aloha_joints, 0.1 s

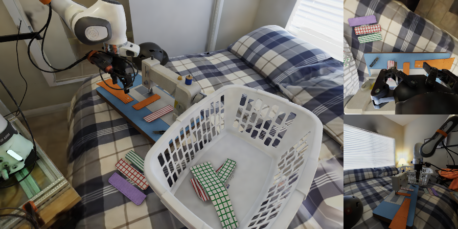R joints -27 3 13 -139 0 138 -10, 455 -112 240, -7 4 -100, 7 100 3, 85. Camera 91 -713 732, 55 45 -70, 65 -76 2
[-0.478, 0.050, 0.227, -2.424, 0.006, 2.409, -0.170, 1.00]

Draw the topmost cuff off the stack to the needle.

done
